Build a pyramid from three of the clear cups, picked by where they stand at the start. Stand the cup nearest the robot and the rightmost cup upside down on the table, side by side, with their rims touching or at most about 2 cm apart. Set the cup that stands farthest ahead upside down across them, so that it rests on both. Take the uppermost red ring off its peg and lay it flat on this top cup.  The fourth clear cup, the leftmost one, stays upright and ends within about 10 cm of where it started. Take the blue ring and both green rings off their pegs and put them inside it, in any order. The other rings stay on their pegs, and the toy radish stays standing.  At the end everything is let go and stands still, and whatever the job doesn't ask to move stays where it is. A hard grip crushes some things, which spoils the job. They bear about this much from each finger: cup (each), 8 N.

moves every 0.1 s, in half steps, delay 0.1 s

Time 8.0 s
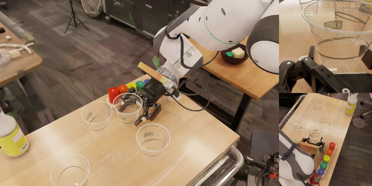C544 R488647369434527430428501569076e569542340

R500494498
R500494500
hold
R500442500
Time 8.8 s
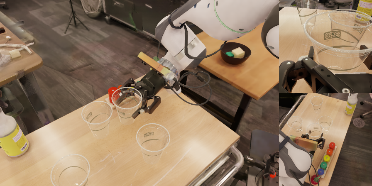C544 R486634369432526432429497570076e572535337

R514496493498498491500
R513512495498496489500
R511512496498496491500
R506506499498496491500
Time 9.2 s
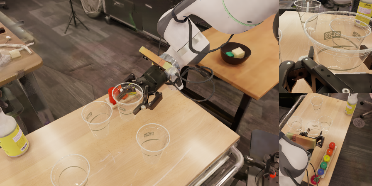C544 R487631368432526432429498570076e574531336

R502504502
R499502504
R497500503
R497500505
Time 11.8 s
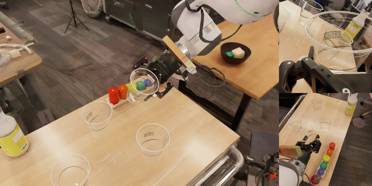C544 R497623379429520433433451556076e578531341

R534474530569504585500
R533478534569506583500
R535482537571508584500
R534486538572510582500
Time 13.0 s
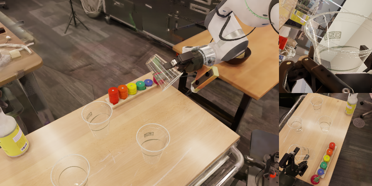C544 R516618396415493448531414460076e586537353

R519510535583532570500
R515514532583534568500
R516518530586534566500
R512528529582534562500
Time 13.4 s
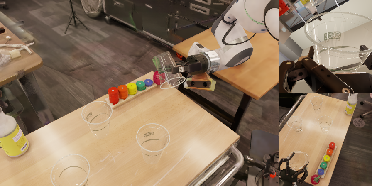C544 R521619401412482456547456423076e587542357

R510538529578534556500
R505560524558528542500
R500580518540520530500
R497588514524514520500
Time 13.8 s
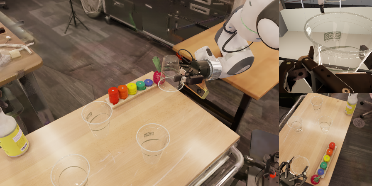C544 R523627403411477461542491410076e586549361

R493588513515508514500
R491570512512506511500
R491552512510506508500e485560511
R491530512508506508500e485542503
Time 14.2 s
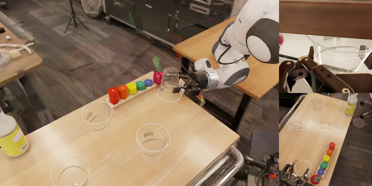C544 R524637403411475461541495409076e585558365

R492516510509506506500
R490510508509504504500
R490504506509504504500
R488502506509504504500
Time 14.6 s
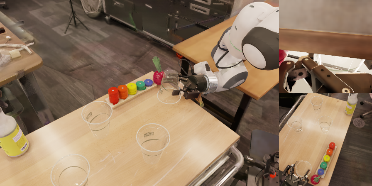C544 R524640404411474462541495409076e585562365

R490502506509506504500
R491504504509506504500
R493506503508504502500
R496504501
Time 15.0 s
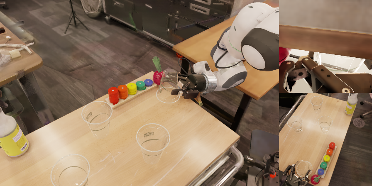C544 R523640405411474462540499408076e584562365

hold
hold
hold
hold
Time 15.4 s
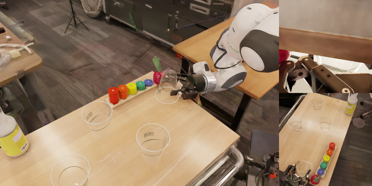C544 R523640405411474462539500408076e583563365

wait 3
R500500500498500500510
R500500500498500500510
R500500500498500500509
hold
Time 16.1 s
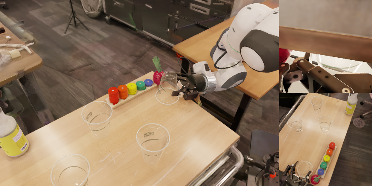C544 R523640405411474462539500408086e583563365

hold
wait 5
R500476500
R500452500
R500404498489498493500
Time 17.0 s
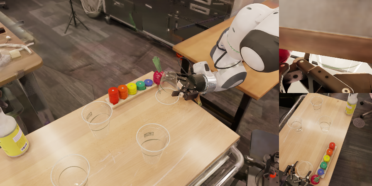C544 R522640405411474462539500408086e584561364

R501360496478496487500
R504340484456492470500
R505336470436490457500
R507360452422490448500
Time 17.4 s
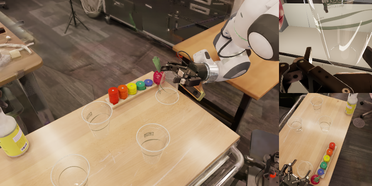C544 R522624406411474462543484411086e585551361

R507384440415492442500
R509414424411494441500
R511436414408496443500
R513458405406498444500
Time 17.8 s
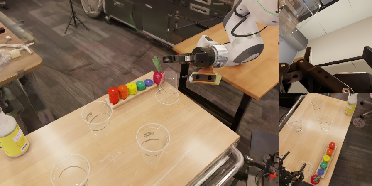C544 R522607401408483465538439431086e589531350

R517472399404500446500
R518488393403502447500
R519498389403504447500
R520510386405504450500
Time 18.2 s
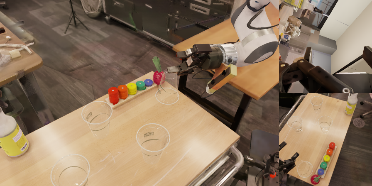C544 R523605390405492469517406470086e595518339

R520518384404506452500
R520530384404508452500
R520538384402510453500
R520544386401514455500
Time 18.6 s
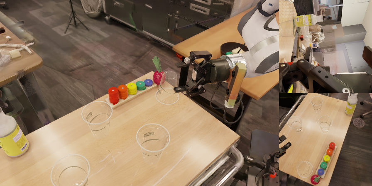C544 R524610374404503473490404524086e603509329

R517548389401516455500
R511554396403520458500
R508556399402522460500
R505560407402524462500
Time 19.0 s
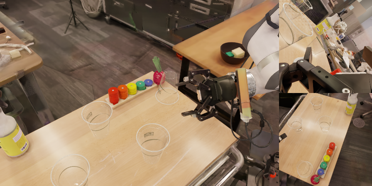C544 R525618361403511476476426563086e607506324

R505562413402526462500
R501568420404526462500
R498572426408526463500
R496568438428520472500
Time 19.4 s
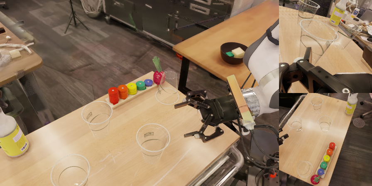C544 R525628350403518481476471593086e607505321

R493566449450516478500
R499552467471510485500
R502538480484504488500
R505522487492502492500
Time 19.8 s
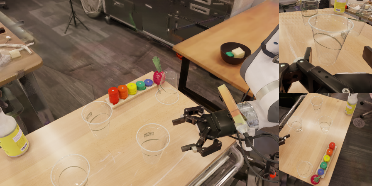C544 R523635344404522483482497598086e602506320

R504512493495502495500
R501508494
R502508492
R502508490
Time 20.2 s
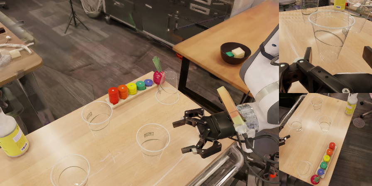C544 R524636344404523484483499599086e601507320

R504506493
R503504495
R503502497
hold
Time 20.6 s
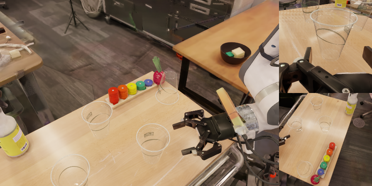C544 R524637343404525483483500599086e601507320

hold
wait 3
R484504498
R468512497
R439526490
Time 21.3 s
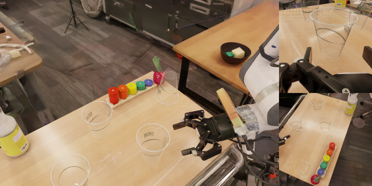C544 R523637342404524484484500599086e600507320

R414542489
R406548489
R408550490500494498500
R425542495
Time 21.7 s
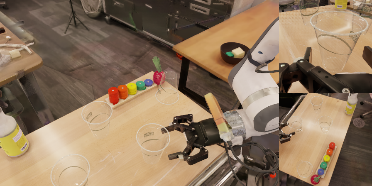C544 R513640340404523485485500599086e594509319

R442534501
R464524506
R477518509
R488514510500500498492
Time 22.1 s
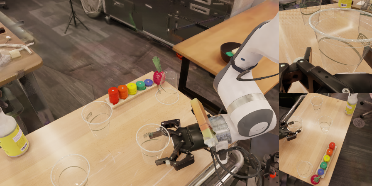C544 R505643338404524483483500599086e587513319

R492510510500500498492
R492510508500500498493
R492508506
R493508505
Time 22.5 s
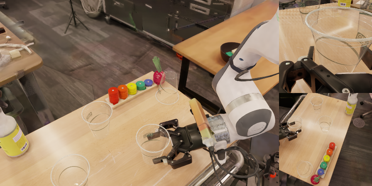C544 R505643339404524484483500599077e587513319

R495508503
R498506502
hold
hold
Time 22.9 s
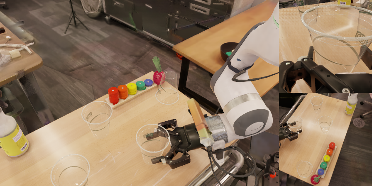C544 R504645340405525483483500599077e586514319

hold
R500440500
R500380500
R500382498
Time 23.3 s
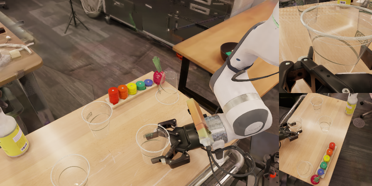C544 R504644340405526484483500599077e587513318

R508400492
R520438486
R526472483
R524490485
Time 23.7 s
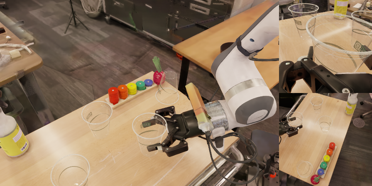C544 R501631341404525485485500599077e598506315

R521494488
R516492493
R509488496
R503488497
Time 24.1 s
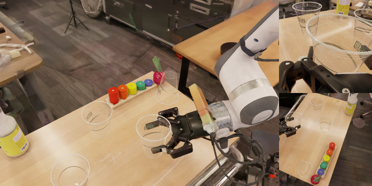C544 R504631340405526484483500599077e600506314

R500492498
hold
hold
hold
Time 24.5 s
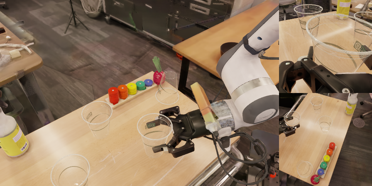C544 R504630339405525484483500599077e602505314

hold
hold
hold
hold
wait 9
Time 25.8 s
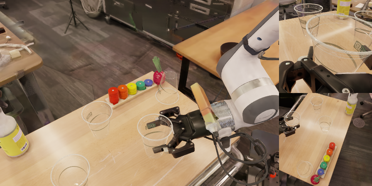C544 R504630339405525483483500599077e602505314

R498498502
R498498502
R505484513503498503500
R513470523507496504500
R528458541528488512500
R539444554547480519500
R545446557567474529500
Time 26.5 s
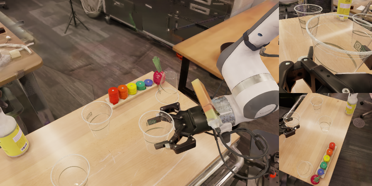C544 R506628342405524481478494597077e603505315

R545454555580470534500
R544464551589470541500
R540476548593468543500
R538486550593470543500
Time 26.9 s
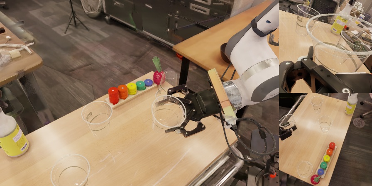C544 R513620351405515473469449580077e605505320

R537492553592470545500
R537496555594472548500
R538498558593474552500
R538500560592476554500
